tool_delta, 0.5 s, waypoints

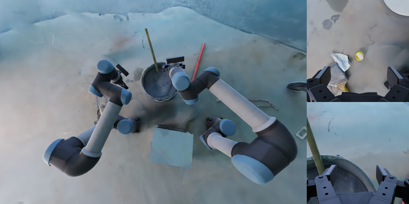R 54 719 352, -9 74 67, 99 1 13, 60. L -315 817 252, -4 100 -5, 74 0 -68, 85. Camera 1118, -9 99 14, 100 9 0

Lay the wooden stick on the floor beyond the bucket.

R537399510519520482500 L500500500
